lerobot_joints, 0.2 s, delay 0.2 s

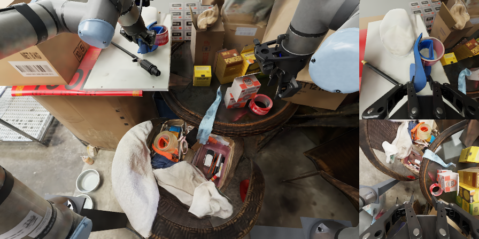R joints -43 -87 -99 -88 85 -53, 422 -257 301, 2 -10 -99, 98 18 0, 55. L joints -102 -105 -90 -52 90 -2, 646 212 292, 39 -7 -92, -18 -98 0, 42. Camera 35 6 739, 51 7 -86, 8 -100 -3
{"right_j1.pos": -43.3, "right_j2.pos": -87.2, "right_j3.pos": -98.9, "right_j4.pos": -87.6, "right_j5.pos": 85.2, "right_j6.pos": -53.5, "right_grip.pos": 63, "left_j1.pos": -101.7, "left_j2.pos": -105.2, "left_j3.pos": -90.0, "left_j4.pos": -51.6, "left_j5.pos": 90.3, "left_j6.pos": -1.7, "left_grip.pos": 48}

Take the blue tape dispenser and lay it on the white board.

{"right_j1.pos": -43.3, "right_j2.pos": -87.2, "right_j3.pos": -98.9, "right_j4.pos": -87.6, "right_j5.pos": 85.2, "right_j6.pos": -53.3, "right_grip.pos": 63, "left_j1.pos": -101.6, "left_j2.pos": -105.4, "left_j3.pos": -90.3, "left_j4.pos": -51.2, "left_j5.pos": 90.2, "left_j6.pos": -1.6, "left_grip.pos": 2}
